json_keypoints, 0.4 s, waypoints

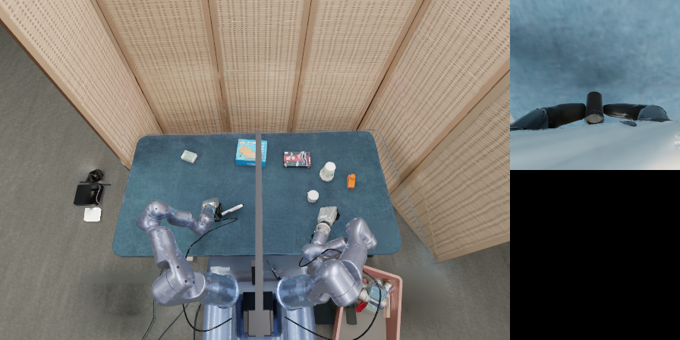R 327 -340 44, -7 -30 -95, 99 -11 -4, 15, tips -1 99 108, -14 119 136, -23 79 97, -35 84 75, -51 82 66. L 367 181 20, -23 -51 -83, 89 23 -39, 14, tips -3 95 113, 14 115 138, 21 81 92, 35 87 77, 51 83 66. Camera -84 -2 1319, 48 2 -88, 2 -100 -1
{"right": {"points": [335.7, -304.7, 158.0, 309.7, -338.2, 44.4, 344.5, -342.2, 43.0], "thumb": [-0.7, 99.4, 108.4], "index": [-14.3, 118.6, 136.1], "middle": [-23.3, 78.5, 97.2], "ring": [-35.5, 84.4, 75.2], "little": [-51.3, 81.6, 66.0]}, "left": {"points": [394.6, 241.5, 119.8, 381.9, 184.5, 13.6, 351.7, 176.8, 26.8], "thumb": [-2.8, 95.2, 113.1], "index": [13.8, 114.9, 137.7], "middle": [20.6, 80.8, 91.6], "ring": [35.0, 87.4, 77.1], "little": [50.7, 83.3, 66.3]}}

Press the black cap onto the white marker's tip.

{"right": {"points": [390.6, -228.5, 169.9, 350.8, -216.7, 56.9, 369.9, -218.9, 51.7], "thumb": [-0.7, 99.4, 108.5]}, "left": {"points": [394.6, 241.5, 119.9, 375.7, 183.0, 16.3, 357.9, 178.4, 24.1], "thumb": [-2.7, 95.0, 113.7], "index": [13.8, 114.6, 137.6]}}
